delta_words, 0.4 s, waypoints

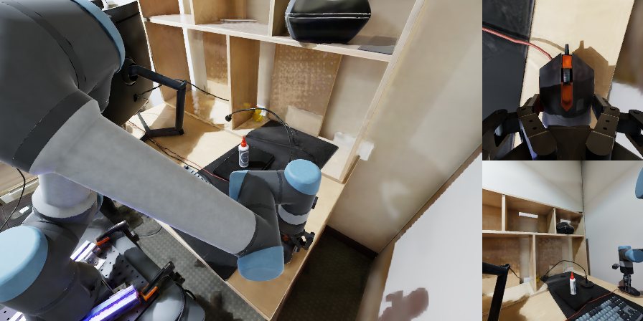R 130 600 316, -1 100 0, 88 1 -48, 63. Camera 646, 0 66 76, 100 0 0

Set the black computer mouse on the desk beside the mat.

R right 9 down 15 near 5 tipaway 0 open 22
